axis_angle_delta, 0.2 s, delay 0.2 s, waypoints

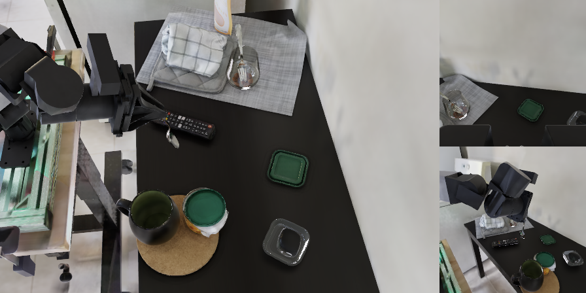R 375 -163 301, 91 27 -32, 26 -96 -7, 11. Camera 448 -585 880, 4 51 -86, 100 -8 0

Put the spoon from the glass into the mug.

position: -2.4 -4.9 0.2; rotation: 0.54 -0.38 0.75 1.7; gripper: 0.0
